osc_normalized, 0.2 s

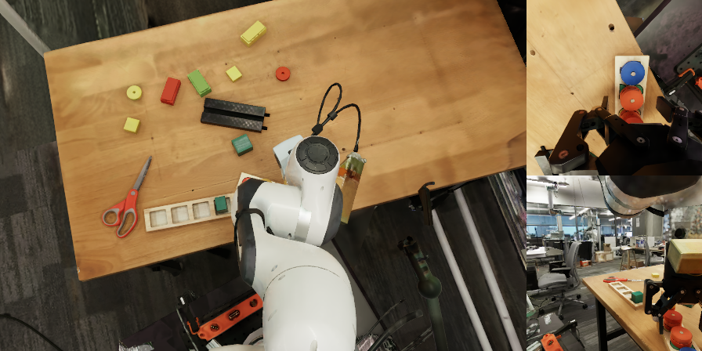R 290 -216 37, 0 0 -100, -72 69 0, 73. Camera 119 -40 1118, 23 -11 -97, -44 -90 0

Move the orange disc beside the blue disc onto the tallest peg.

[0.000, 0.000, 0.000, 0.000, 0.000, 0.000, -0.79]
